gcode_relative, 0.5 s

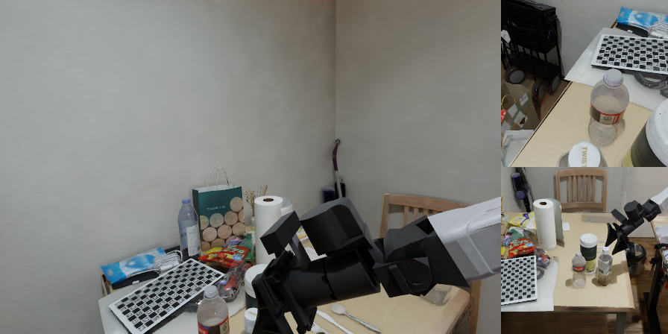R 433 219 207, 78 40 -49, 45 -89 0, 60. Camera 156 441 518, 80 -58 -14, -59 -80 -4

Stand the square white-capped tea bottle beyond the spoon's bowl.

G91 G1 X5.2 Y2.5 Z-13.7 A-0.4 B1.2 C0.3 S60.3
